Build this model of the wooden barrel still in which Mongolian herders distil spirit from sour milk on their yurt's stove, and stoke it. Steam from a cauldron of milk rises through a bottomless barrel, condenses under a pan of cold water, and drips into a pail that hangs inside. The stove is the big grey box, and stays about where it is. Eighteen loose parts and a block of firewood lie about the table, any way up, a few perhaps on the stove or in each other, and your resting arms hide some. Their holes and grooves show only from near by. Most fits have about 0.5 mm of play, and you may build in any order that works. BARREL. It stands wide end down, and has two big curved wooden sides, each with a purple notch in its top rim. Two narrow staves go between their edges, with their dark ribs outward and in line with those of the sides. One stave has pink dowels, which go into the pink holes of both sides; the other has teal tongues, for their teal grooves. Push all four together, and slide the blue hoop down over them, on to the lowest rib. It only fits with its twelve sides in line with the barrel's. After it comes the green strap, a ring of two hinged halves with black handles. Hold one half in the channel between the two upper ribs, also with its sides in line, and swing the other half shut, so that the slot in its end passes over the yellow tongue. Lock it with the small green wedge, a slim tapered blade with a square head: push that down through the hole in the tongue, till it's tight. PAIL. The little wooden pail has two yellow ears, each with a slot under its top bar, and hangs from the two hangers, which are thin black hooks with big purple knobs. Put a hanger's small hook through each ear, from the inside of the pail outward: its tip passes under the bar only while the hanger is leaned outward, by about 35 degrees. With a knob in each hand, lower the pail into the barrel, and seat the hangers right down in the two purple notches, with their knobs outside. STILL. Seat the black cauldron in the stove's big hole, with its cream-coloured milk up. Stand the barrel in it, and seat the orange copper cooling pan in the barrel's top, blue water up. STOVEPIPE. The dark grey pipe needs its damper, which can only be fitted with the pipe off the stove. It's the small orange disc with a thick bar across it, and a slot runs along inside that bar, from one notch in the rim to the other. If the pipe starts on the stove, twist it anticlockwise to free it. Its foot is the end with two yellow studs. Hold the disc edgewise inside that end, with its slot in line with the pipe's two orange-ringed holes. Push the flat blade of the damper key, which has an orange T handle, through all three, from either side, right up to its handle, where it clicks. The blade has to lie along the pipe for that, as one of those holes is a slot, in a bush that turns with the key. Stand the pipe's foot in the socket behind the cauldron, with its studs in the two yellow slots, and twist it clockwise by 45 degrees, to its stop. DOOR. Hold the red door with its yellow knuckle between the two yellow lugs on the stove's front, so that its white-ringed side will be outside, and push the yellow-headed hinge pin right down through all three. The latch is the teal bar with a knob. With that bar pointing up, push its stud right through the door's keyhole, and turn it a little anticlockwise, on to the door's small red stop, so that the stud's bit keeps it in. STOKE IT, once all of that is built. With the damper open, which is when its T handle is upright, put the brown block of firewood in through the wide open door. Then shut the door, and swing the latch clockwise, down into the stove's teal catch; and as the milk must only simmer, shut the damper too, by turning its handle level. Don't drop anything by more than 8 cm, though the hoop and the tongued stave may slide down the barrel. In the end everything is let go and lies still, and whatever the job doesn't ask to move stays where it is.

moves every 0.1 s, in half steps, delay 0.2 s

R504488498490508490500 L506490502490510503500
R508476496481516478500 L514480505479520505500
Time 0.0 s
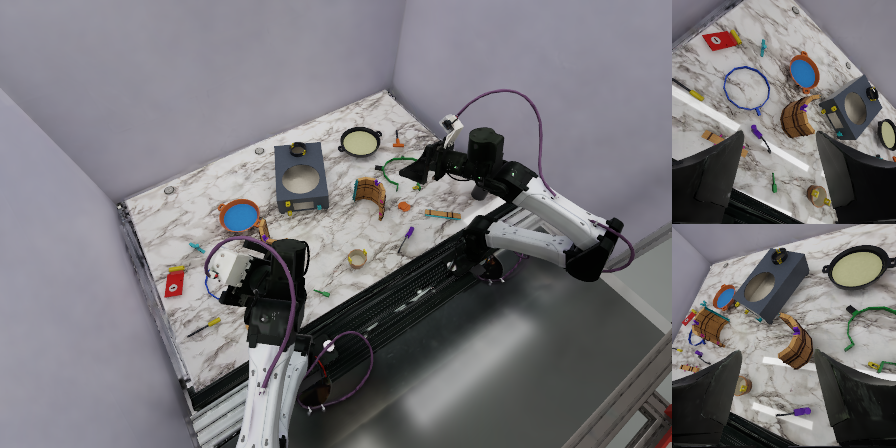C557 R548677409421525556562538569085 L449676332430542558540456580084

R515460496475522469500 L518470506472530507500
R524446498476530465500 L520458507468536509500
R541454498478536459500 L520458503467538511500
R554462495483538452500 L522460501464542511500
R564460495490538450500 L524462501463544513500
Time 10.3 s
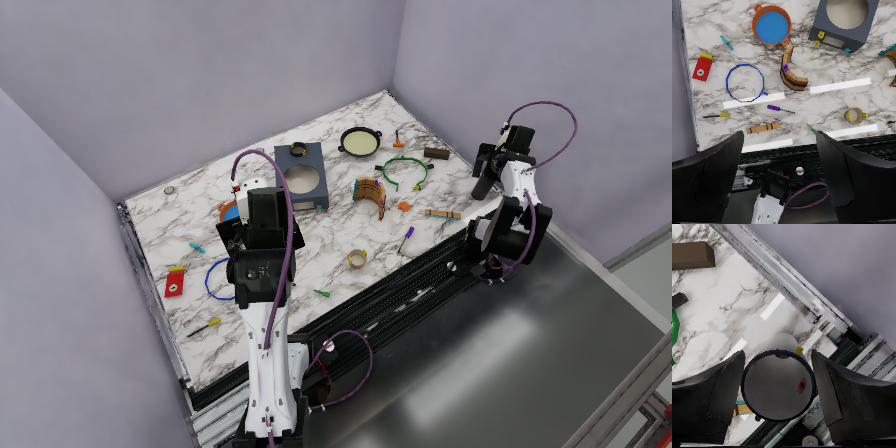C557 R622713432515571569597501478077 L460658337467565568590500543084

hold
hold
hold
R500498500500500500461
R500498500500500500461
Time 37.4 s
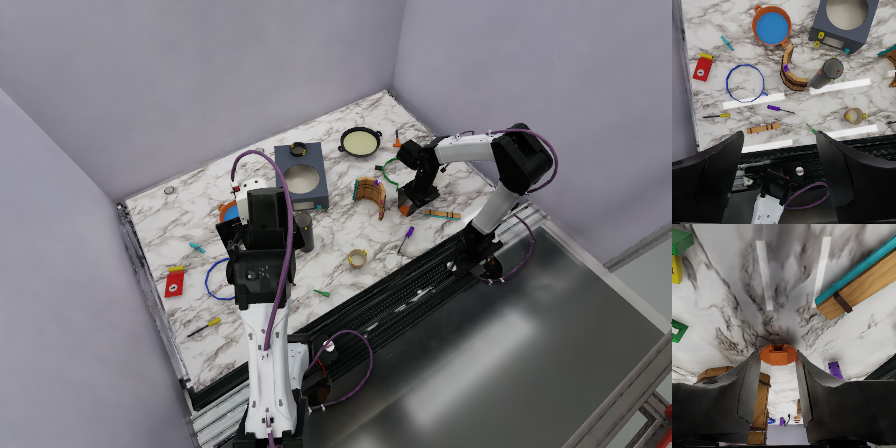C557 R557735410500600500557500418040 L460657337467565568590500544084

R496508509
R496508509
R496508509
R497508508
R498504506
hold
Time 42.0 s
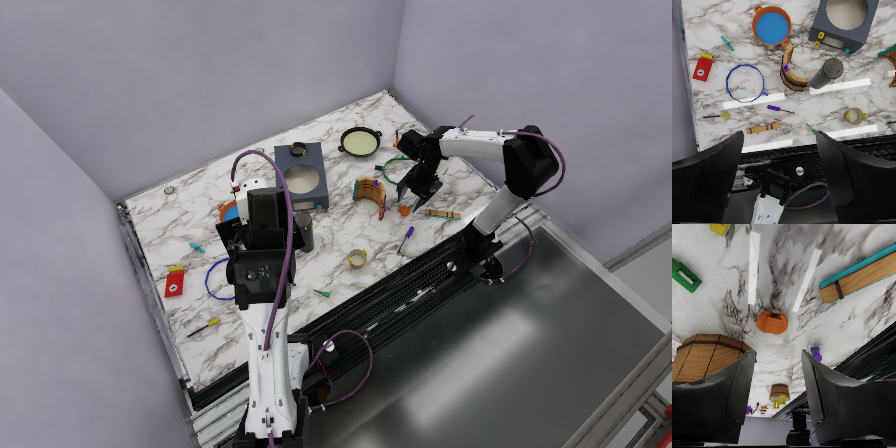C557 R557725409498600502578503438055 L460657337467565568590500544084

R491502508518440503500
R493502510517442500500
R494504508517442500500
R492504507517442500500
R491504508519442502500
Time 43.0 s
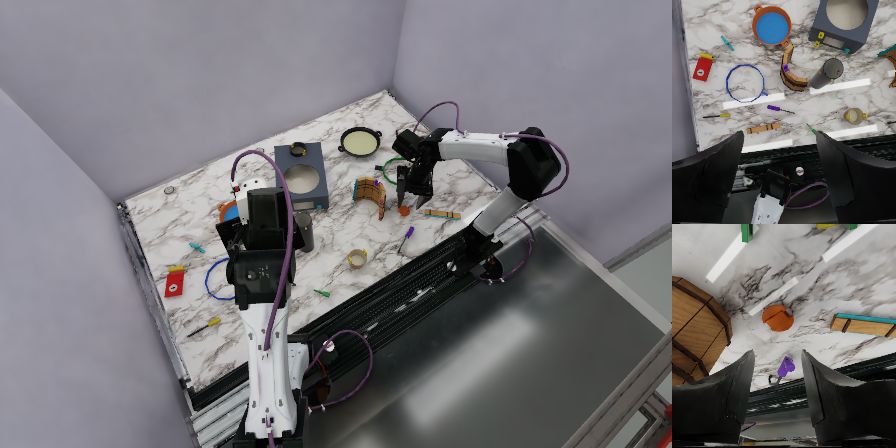C557 R556724409492599511600508499055 L460657337467565568590500544084

R496510505520442497500
R498514503518442496500
R500514503519442494500
R500514503519442494500
R499512504519444494500
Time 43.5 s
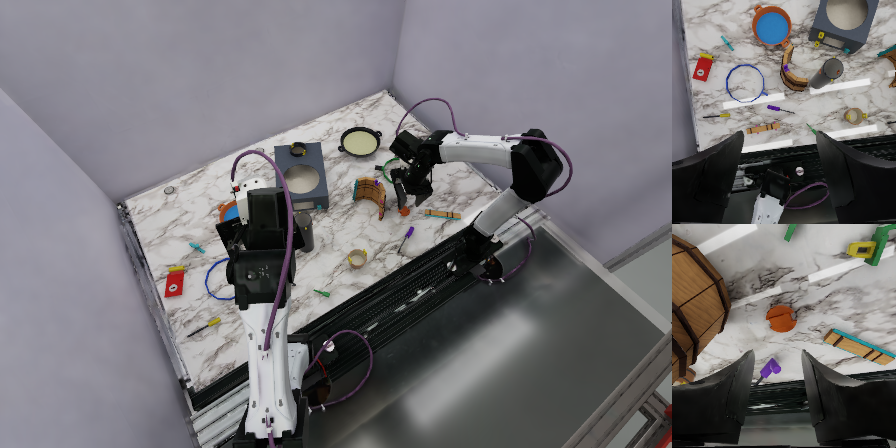C557 R555724409488598516595506532055 L460657337467565568590500544084

R498512506515458496500
R498514506511474498500
R498514506508486499500
R499514504507490500500
R498514503507494500500
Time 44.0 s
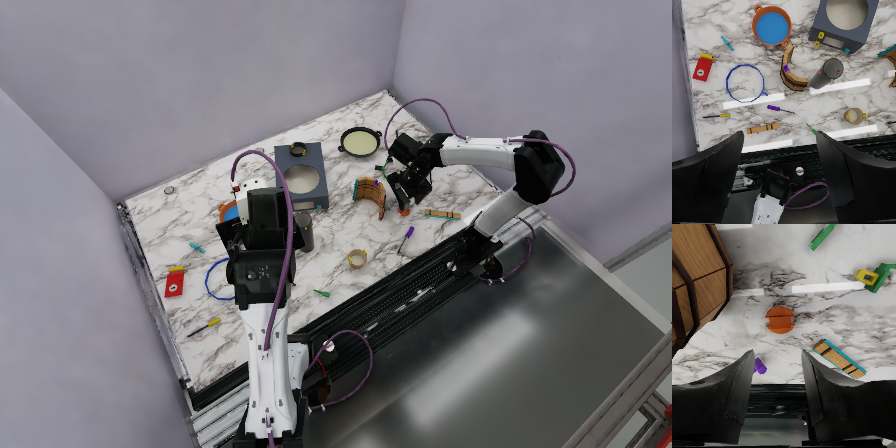C557 R555724409486597519584502554055 L460657337467565568590500544084

R498514503506494502500
R496510502
R496504505
R495500504
hold
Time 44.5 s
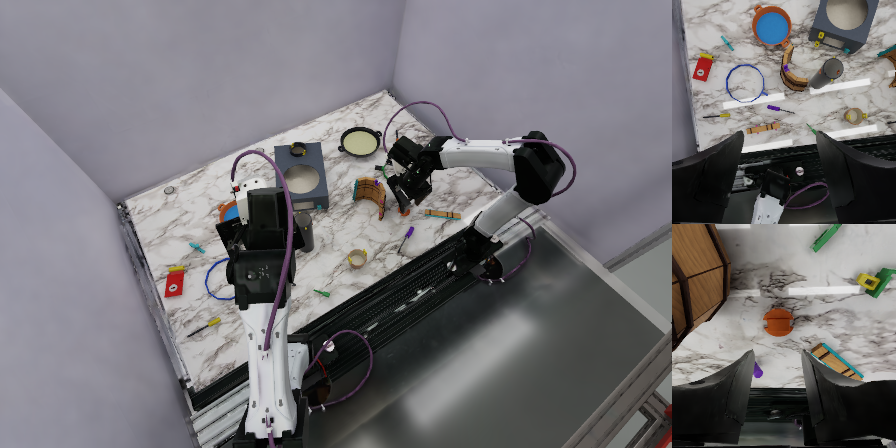C557 R556725409486597520582500557055 L460657337467565568590500544084

hold
hold
R502502497
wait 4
R500510503
R499520504
R497530508498502499500
R494534511
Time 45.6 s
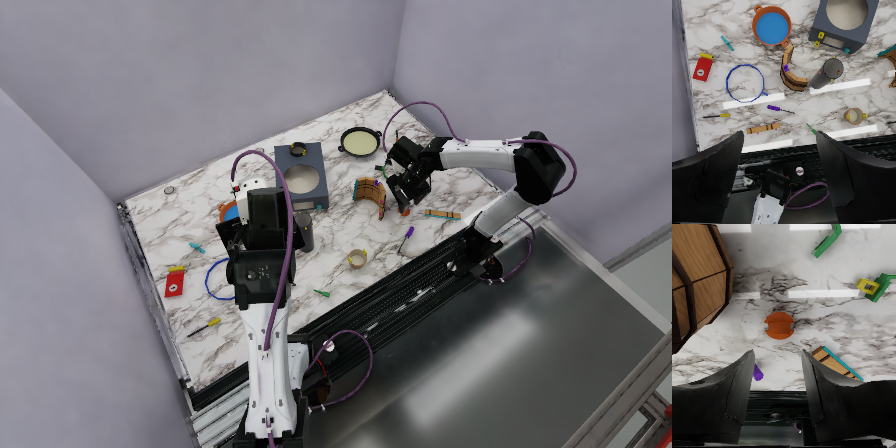C557 R555726410485596521582500557055 L460657337467565568590500544084

R493532512
R494528511
R496524512
R497522510
R497522510
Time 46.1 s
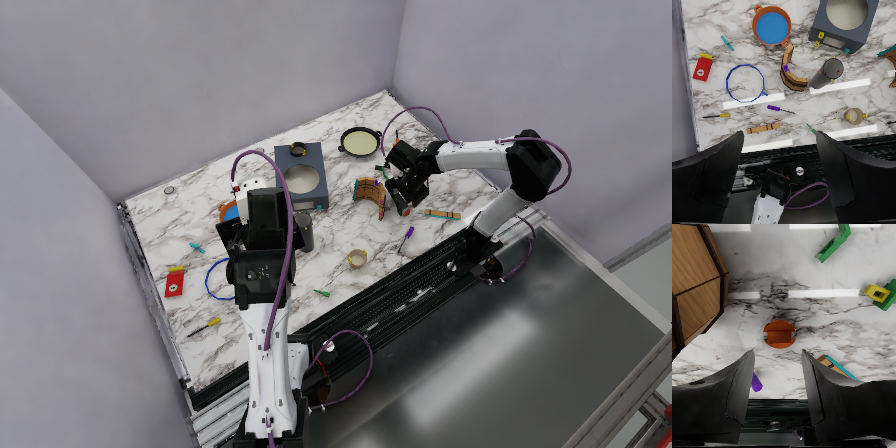C557 R555730410485597521582500557055 L460657337467565568590500544084

R497524508
R497524508
R498524509
R498522509
R498522509
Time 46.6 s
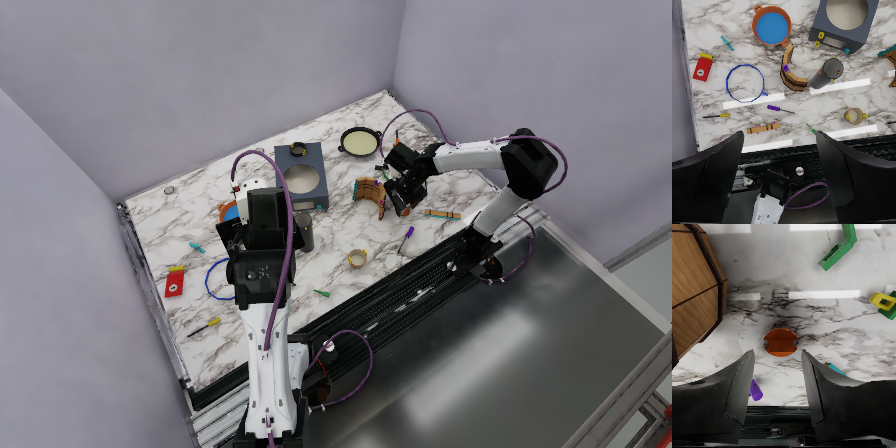C557 R554732411485596521582500557055 L460657337467565568590500544084

R498518509
R500516507
R501512506
R501510506
R502510504
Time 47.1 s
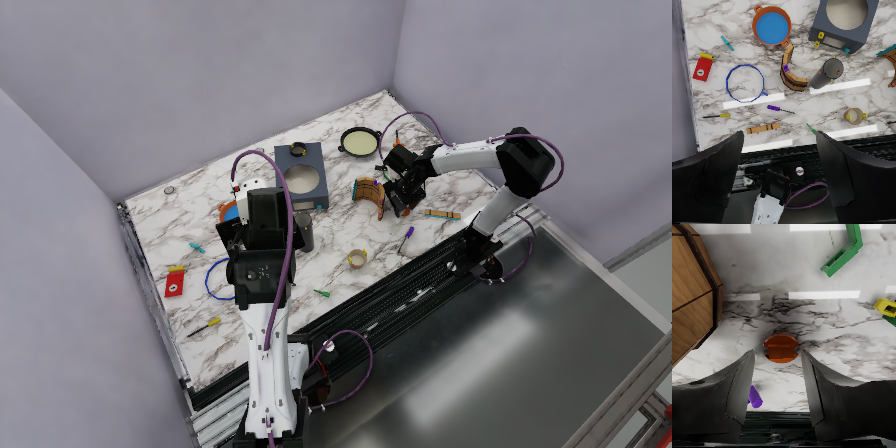C557 R553734411484596522582500558055 L460657337467565568590500544084

R502510504
R502508504
R502506504
hold
hold
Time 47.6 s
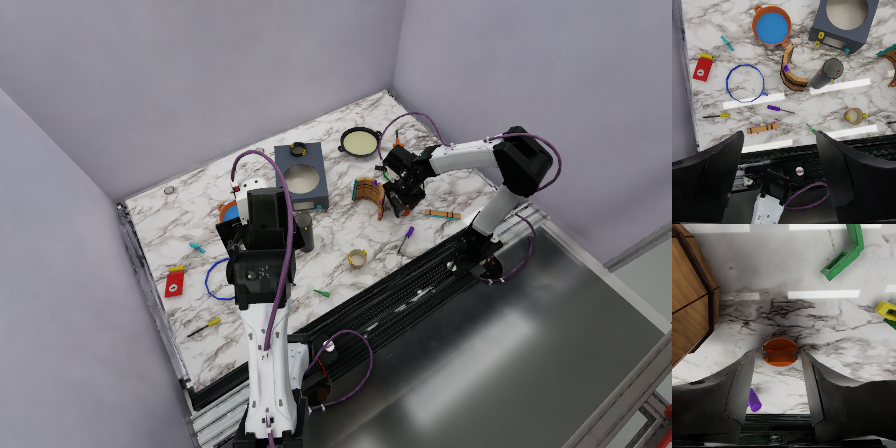C557 R553736412485597521582500557055 L460657337467565568590500544084

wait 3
R500502497
R500502497
R500502497499502502472
R500502497499502502472
R500502497500502500479
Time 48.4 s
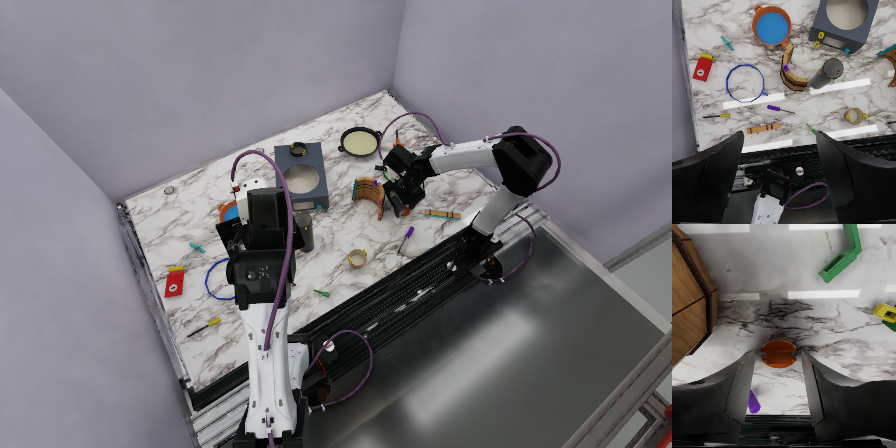C557 R553736412485597521582500557051 L460657337467565568590500544084

R500502500500502500490
R500502500500500500490
R500502500500500500490
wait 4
R498472499 L523506519494508491460
R498442499 L544514538490516480460
R500434497 L549516541489518477460
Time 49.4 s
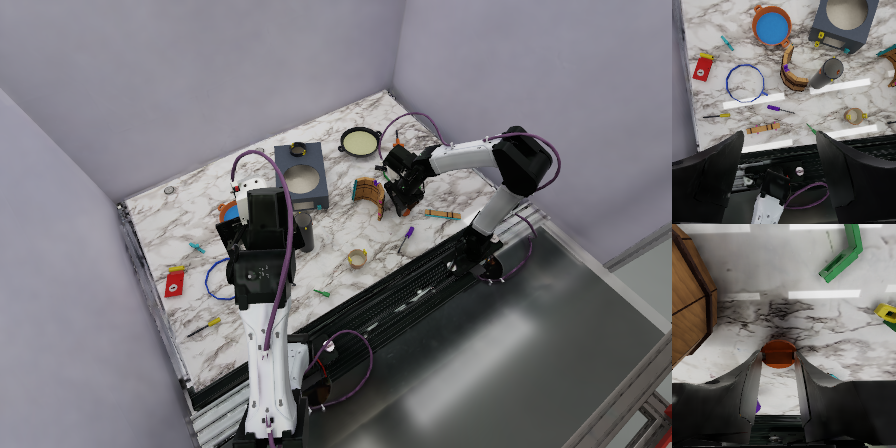C557 R553736412485597521582500557038 L460657337467565568590500544084

R493406500502500504490 L555514543487518473481
R491390498502498507490 L558508536491518471486
R494380495501498506490 L563502536493520470500
R498400493 L552498524495516474500
R501404488499496502490 L554500525492516474500
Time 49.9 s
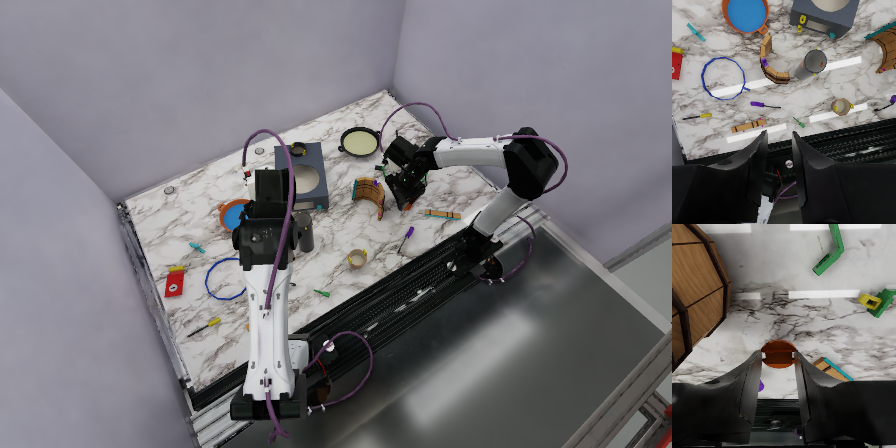C557 R553726412484596521582501558038 L467662346480575563593494536027

R505402484 L558502526490516473500
R502388484498496503490 L565504530488516469500
R502400487501496506490 L553504522489514474500
R501400478500492507490 L555504521489514472500
R502400474498490506490 L556502522489514472500
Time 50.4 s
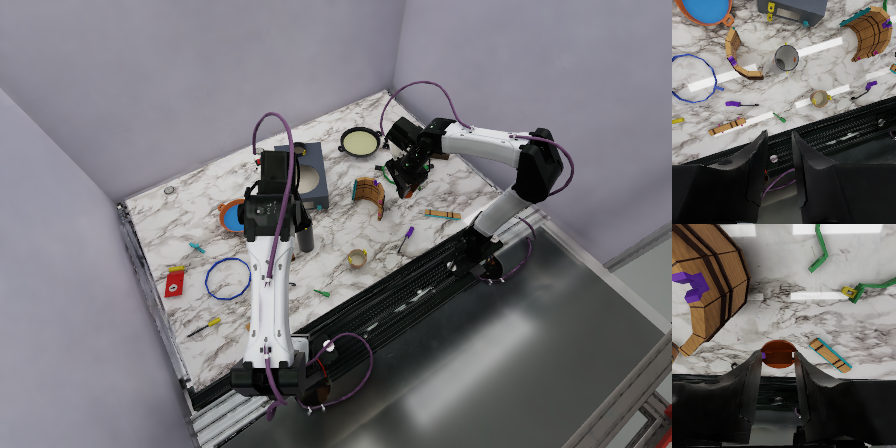C557 R551711413482596522582503558038 L475664353496581559594483530027

R495388474498488509490 L564502528487516468500
R495404476501488508490 L555500521487512473500
R489412462502480514490 L564504525485514469500
R481416451502472521490 L573504529482516464500
R479420455502472521490 L567500527484514468500
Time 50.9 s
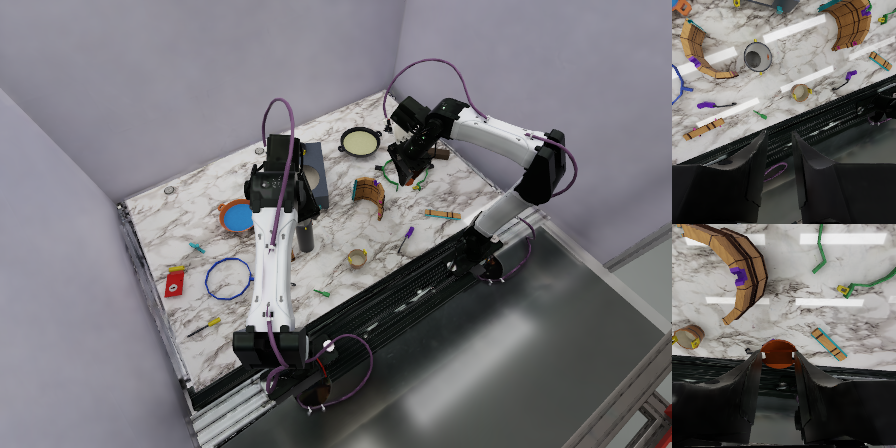C557 R549696412476595522580507560038 L482667360511585552593473526027

R471424456506470529490 L573506532480516463500
R467436453506466532490 L579506531475516459500
R472450457505470526490 L571498522482514464500
R464456458508466533490 L574500528476514462500
R457468458508464536490 L580502527473514460500
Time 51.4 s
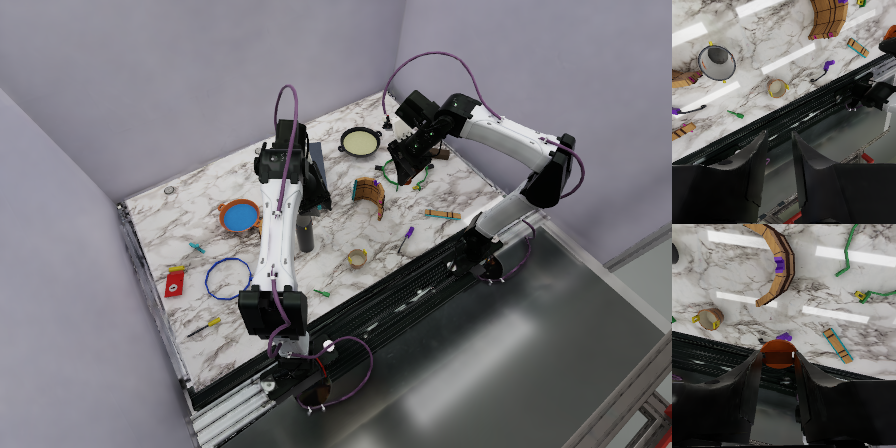C557 R545687405462591517570515570038 L492670369529587541589460523027

R462476464507468530490 L569492521479512465500
R456474462508466533490 L575500523474512461500
R450474463510464537490 L580500520471510459500
R456476465509468534490 L571490515476510465500
R454476461511464538490 L553490502480508473500
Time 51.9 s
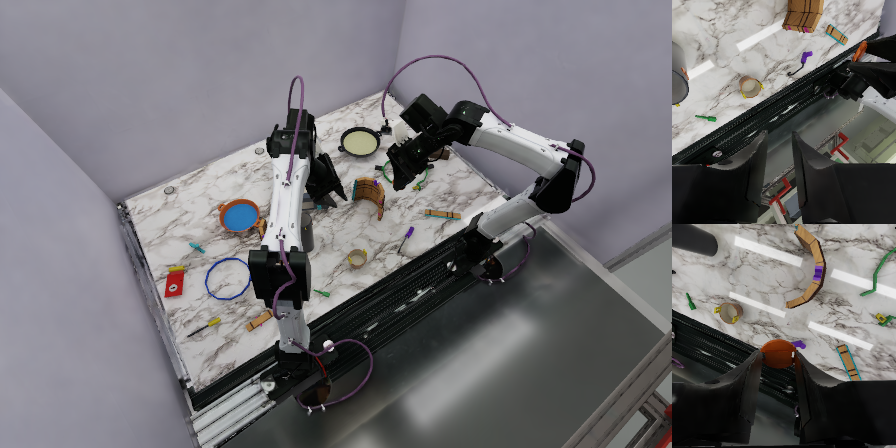C557 R539686400447584512555523580038 L502674378545585528582448524027

R447472461513462542490 L533484482487506480500
R440476453514456548490 L521474475492504487500
R435472450515454551490 L517474478494502488500
R433466450516452552490 L515476479496502489500
R431460452517452555490 L515478479496502489500
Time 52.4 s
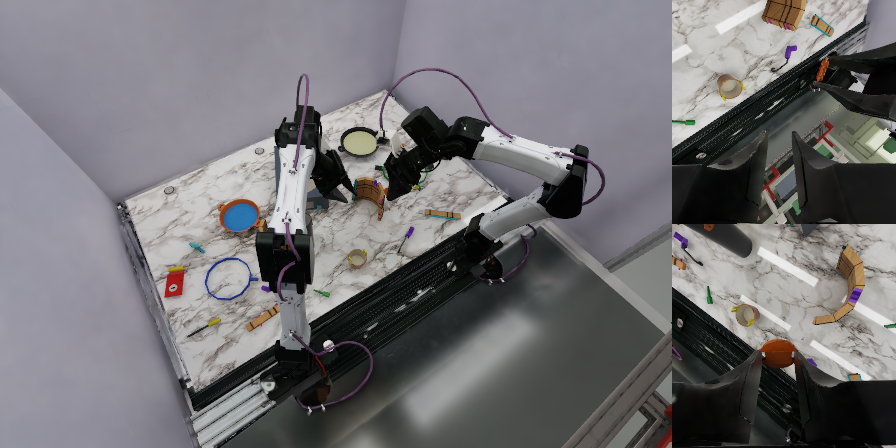C557 R533689393433574502535529589038 L507676382554582521577442527027

R433456453518454553490 L513480482496502492500
R441454456516458549490 L510482487
R448450459515462546490 L507486490
R456446465515466541490 L505492494
R465448469513472537490 L501500496
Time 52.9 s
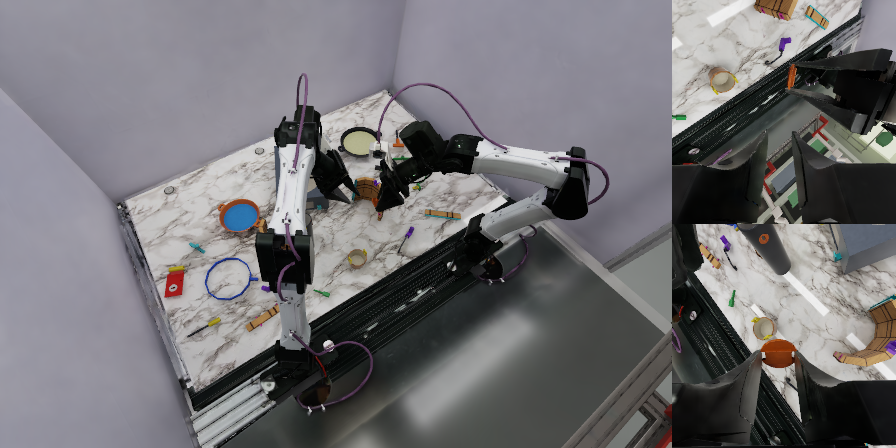C557 R524690385420559489508529595038 L509673380557580518575440528027

R470448473512474531490
R473454473511476528490
R476458472510478527490
R477462471509478524490
R482466477507482520490
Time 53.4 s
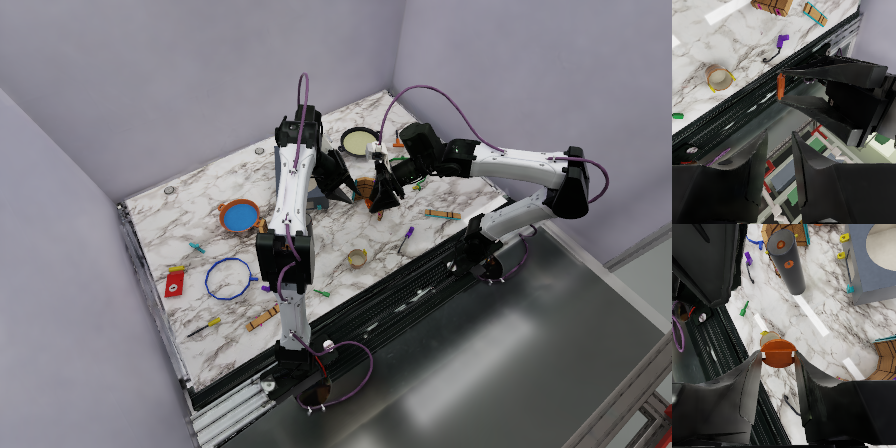C557 R519686382414548481494526596038 L510673379558580518575439528027

R487466480507484518490
R489470484506488515490 L499504502
R491474486506490512490 L499506502
R492476487504490511490 L499506502
R492478487504490511490 L499506502
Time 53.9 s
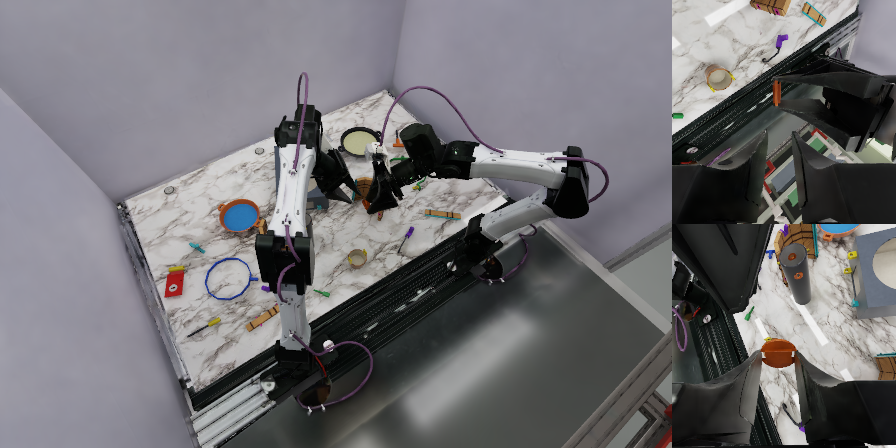C557 R517685381413544478487524596038 L509672379558579518575439527027

R494480488503492510490 L499504502
R496482492504494508490
R498486496502498504490
R500490500
R502490501
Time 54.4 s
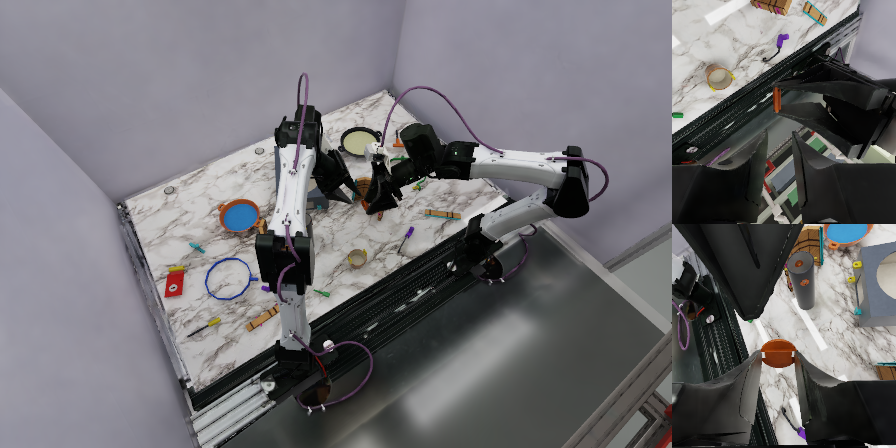C557 R516683379412541475482522596038 L509673379558580518575439528027

R502490501
R502490501
R500492503
R499494502
R499496502
hold
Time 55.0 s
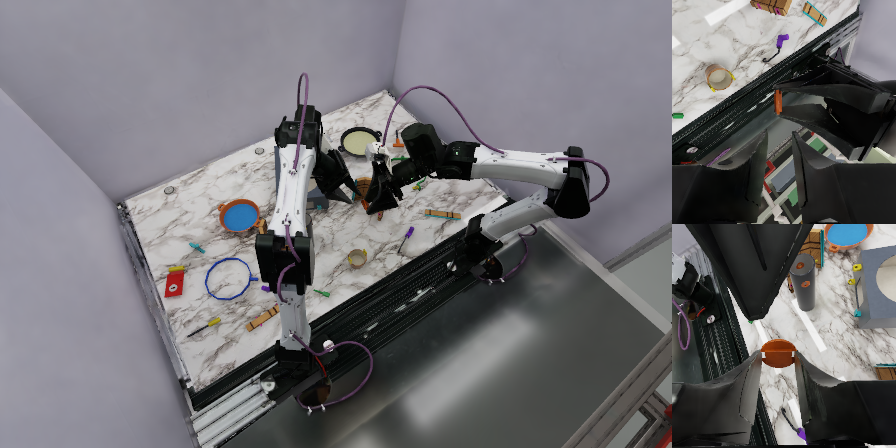C557 R516683379412540475482521596038 L509673379558579518575439528027

hold
hold
hold
R502504501
R502504501
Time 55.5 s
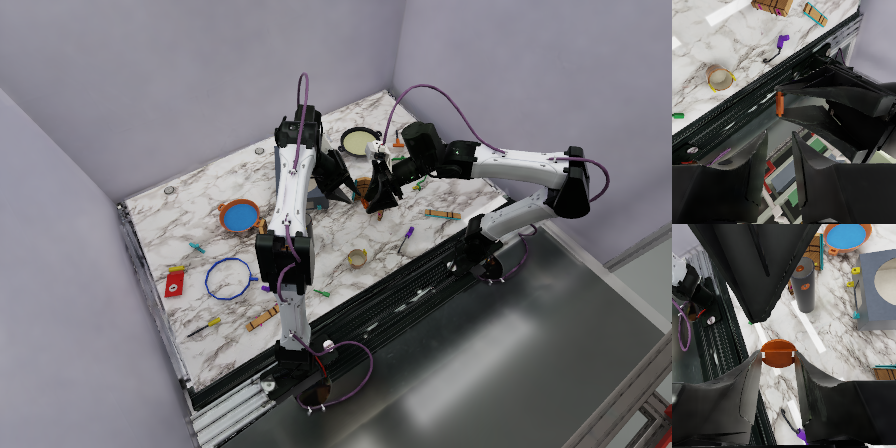C557 R516682379412540475482521596038 L509673379558580518575440528027

R502504501
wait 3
L503506502
L508510503
L508514503503500500500
L510516503
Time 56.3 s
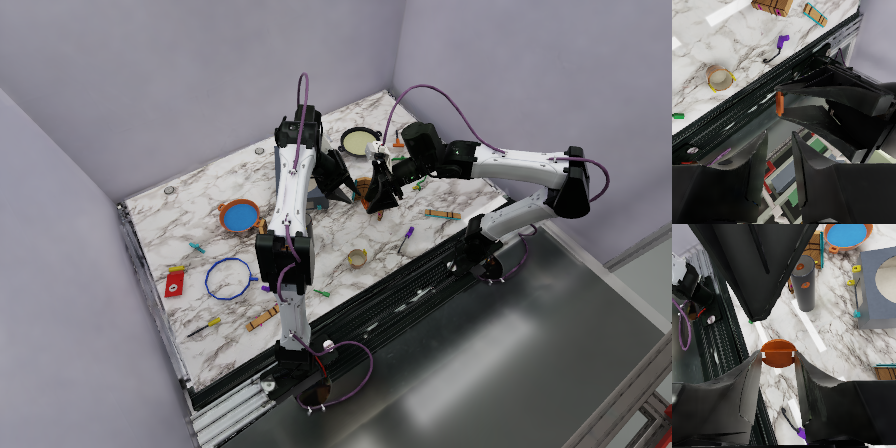C557 R516682379412540475482521596038 L509673379558580518575440527027

L512512501
L512502501
L509494502506498499500
L506492499
L503492500
